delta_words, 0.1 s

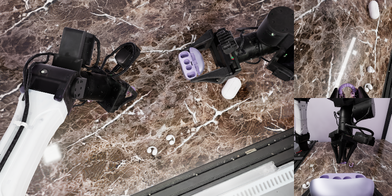R 97 575 186, -95 3 -30, -30 1 95, 64. L -43 637 138, 60 80 7, 66 -44 -61, 28. Camera 757, 0 98 19, 100 0 0

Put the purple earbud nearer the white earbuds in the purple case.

R right 0 close 41 L right 22 up 48 away 13 tipaway 14 cw 7 tipright 11 close 4
